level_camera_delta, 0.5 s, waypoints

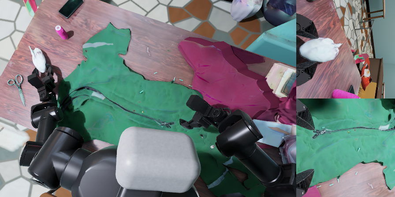R 166 975 125, -39 88 25, 54 0 84, 85. L -587 1145 392, -40 37 84, 90 0 43, 48. Camera 1185, 0 98 18, 100 0 0

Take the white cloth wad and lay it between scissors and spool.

R500500500500500501499 L492520513500500500465
